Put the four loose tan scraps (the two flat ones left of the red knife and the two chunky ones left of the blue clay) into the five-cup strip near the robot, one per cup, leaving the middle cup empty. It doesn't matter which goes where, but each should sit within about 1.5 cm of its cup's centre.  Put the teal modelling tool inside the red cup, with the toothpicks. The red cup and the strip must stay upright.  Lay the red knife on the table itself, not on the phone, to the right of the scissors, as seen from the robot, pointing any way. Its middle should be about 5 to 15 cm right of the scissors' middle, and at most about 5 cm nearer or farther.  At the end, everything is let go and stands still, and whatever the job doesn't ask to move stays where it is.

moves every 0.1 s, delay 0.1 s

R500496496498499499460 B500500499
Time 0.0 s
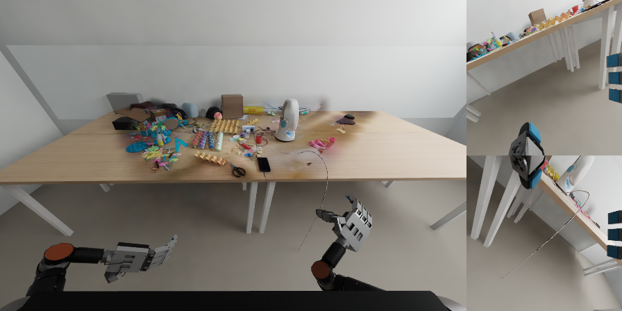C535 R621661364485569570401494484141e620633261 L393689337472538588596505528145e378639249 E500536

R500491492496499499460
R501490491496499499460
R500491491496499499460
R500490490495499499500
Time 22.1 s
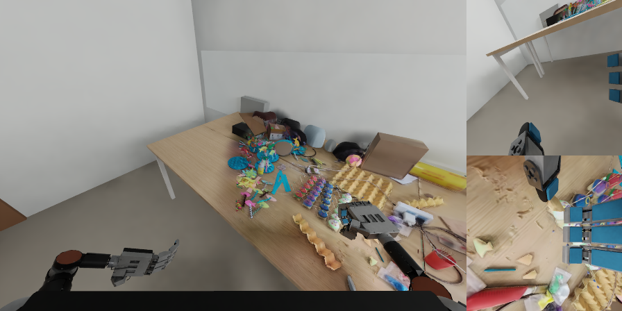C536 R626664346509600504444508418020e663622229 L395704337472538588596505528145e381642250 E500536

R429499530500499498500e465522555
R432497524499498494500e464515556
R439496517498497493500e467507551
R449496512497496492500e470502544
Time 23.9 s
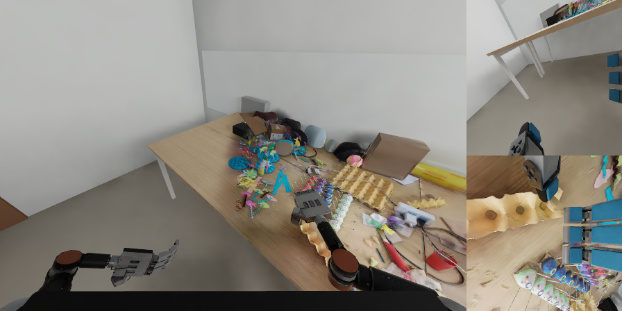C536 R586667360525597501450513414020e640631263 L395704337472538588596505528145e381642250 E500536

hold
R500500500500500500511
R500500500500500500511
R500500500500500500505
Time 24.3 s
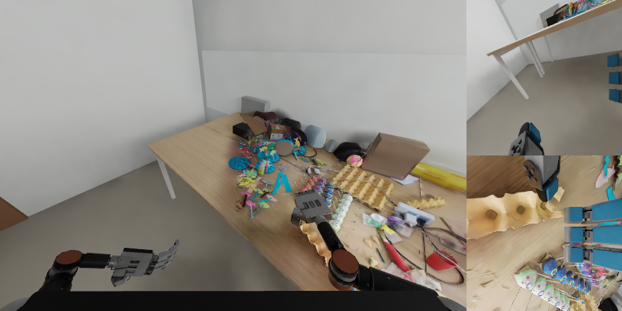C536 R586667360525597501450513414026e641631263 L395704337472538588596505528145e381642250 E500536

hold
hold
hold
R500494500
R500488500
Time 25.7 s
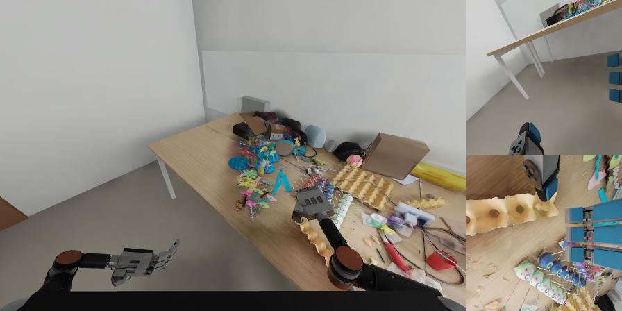C536 R586661360525597501449514415028e640631263 L395704337472538588596505528145e381642250 E500536

R541492493503521504500e488511478
R561494482503530506500e484514468
R577501467501536505500e481514461
R585510450499540504500e479513457
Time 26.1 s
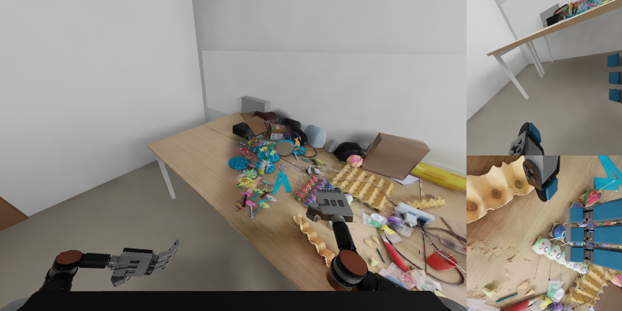C536 R608658354519598497421513440028e635636253 L395704337472538588596505528145e381642250 E500536

R583517434497540502500e478509456
R571519427495536501500e480506459
R553516434494529500500e484503468
R530510457496517500500e490501481
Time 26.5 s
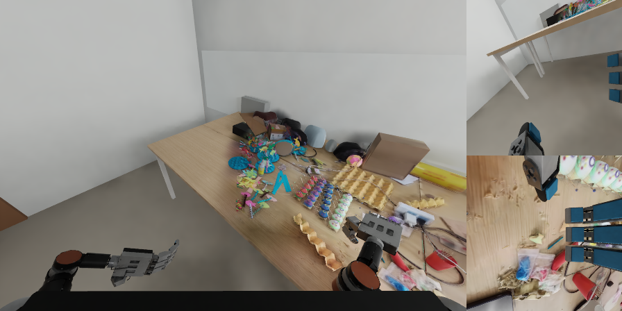C536 R642664327511598484401510491029e627639236 L395704337472538588596505528145e381642250 E500536

R510504484499506500500e497500492
R501501497
hold
hold
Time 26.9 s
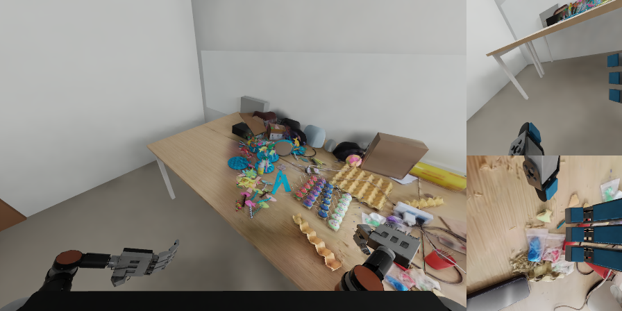C536 R647666319510598481401510501029e625640232 L395704337472538588596505528145e381642250 E500536

hold
R502505498
R504510496
R505511494
R506512494499499500500
R505511495
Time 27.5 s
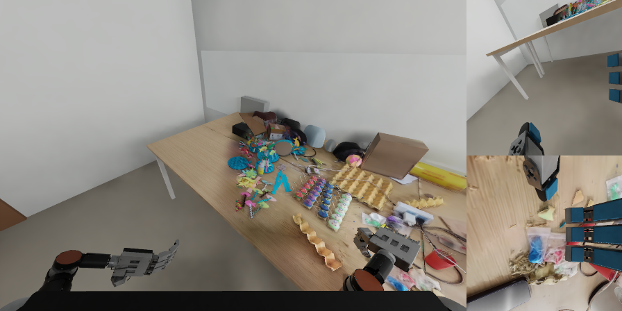C536 R648670318510598481400510501029e626639230 L395704336472538588596505528145e381642250 E500536

R503511497
R501513499
R500514499
R500508499
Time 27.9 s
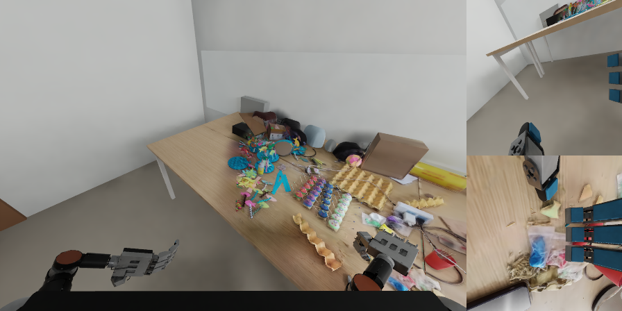C536 R649676317510598481400510500029e627639228 L395704337472538588596505528145e381642250 E500536

R500503500
hold
R502502501500500500488
R504504502500500500488
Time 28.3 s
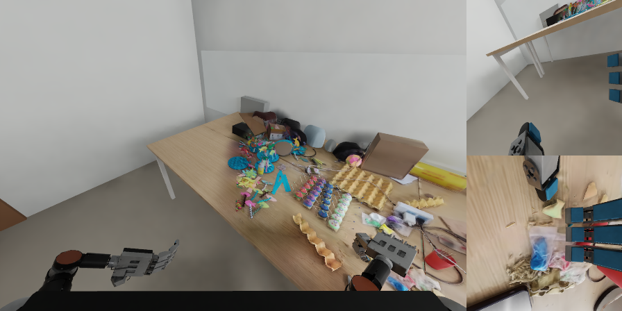C536 R649677317510598481401510500022e627639228 L395704337472538588596505528145e381642250 E500536

R503504501
R501503500
hold
hold
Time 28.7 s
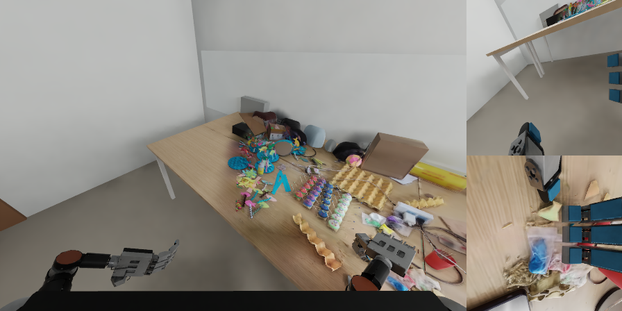C536 R650679317510598481401510500016e628639228 L395704336472538588596505528145e381642250 E500536

R500500500500500500492
R500500500500500500492
hold
hold
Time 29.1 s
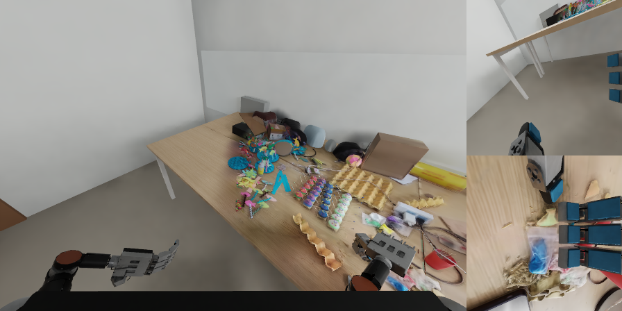C536 R650679317510598481401510500005e628639228 L395704337472538588596505528145e381642250 E500536

hold
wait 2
R500494500
R500488500
R500489501
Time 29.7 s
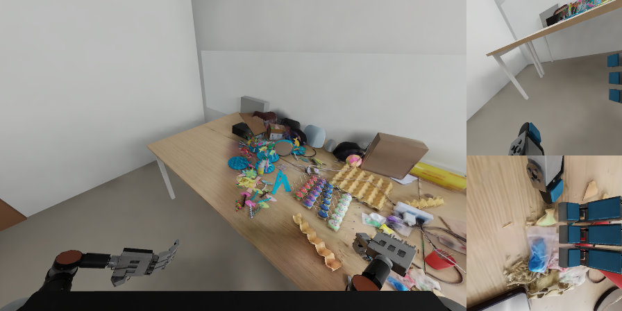C536 R650677317510598480401510500006e628639228 L395704336472538588596505528145e381642250 E500536

R500489501
R500487500
R500486500
R500486500
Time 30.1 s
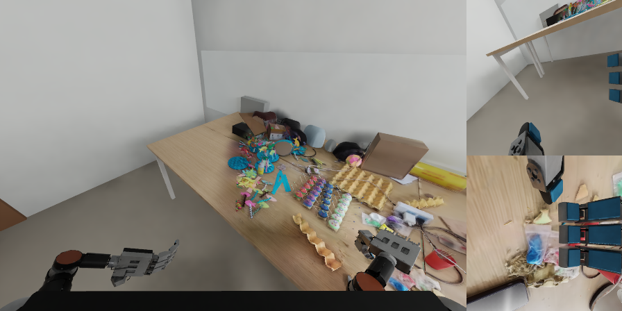C536 R650672317510598480401510500006e628639229 L395704337472538588596505528145e381642250 E500536

R500486500
R500486501
R500486501
R500487500
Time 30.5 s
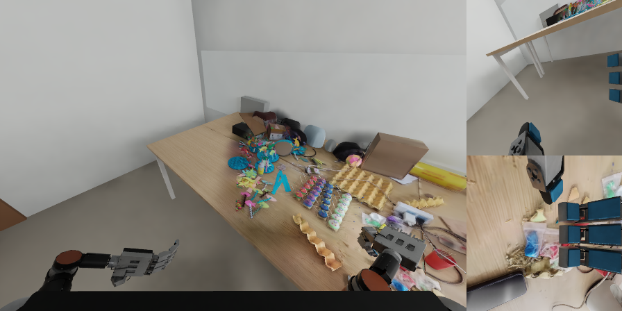C536 R650666318510598480401510500006e628639229 L395704336472538588596505528145e381642250 E500536

R500493500
R500498500
hold
hold
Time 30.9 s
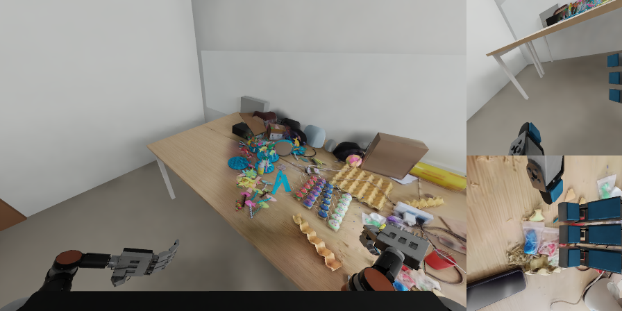C536 R650664318510598481401510500006e629639229 L395704336472538588596505528145e381642250 E500536

R500501495498493500526
R500503489497486501526
R501503491498492500511
R501503491497492500500
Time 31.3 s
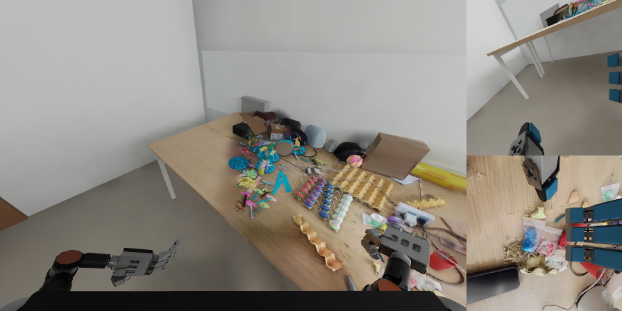C536 R650664315511597480401509489030e634636222 L395704337472538588596505528144e381642250 E500536

R500504489496486501500
R502503491498491500500
R502503491498492500500
R500504488496487501500
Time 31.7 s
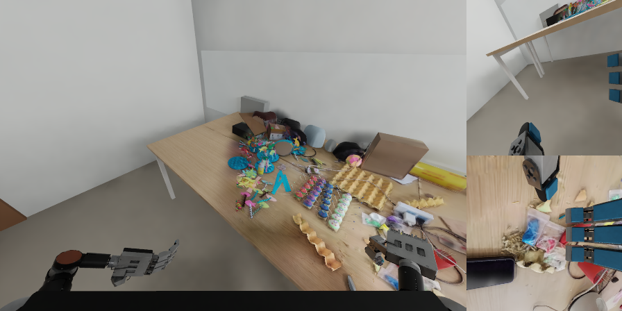C536 R650666312514597478404508474030e642631215 L395704336472538588596505528144e381642250 E500536

R501503491497491500500
R502503491497491500500
R501503488497486501500e524474478
R502502491498492500500e513483484
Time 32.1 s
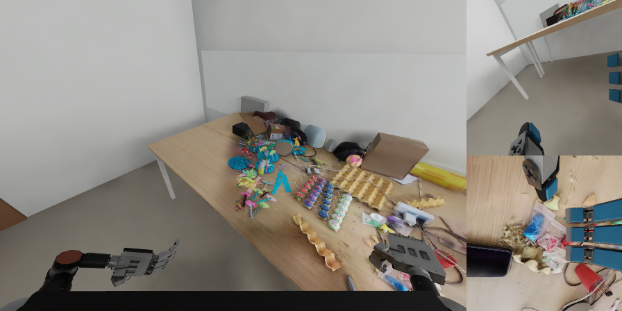C536 R650667308516596477410505457030e651623207 L395704336472538588596505528144e381642250 E500536

R502503490497492500500
R500504489496486501500
R503503492497491499500
R502502491498491499500
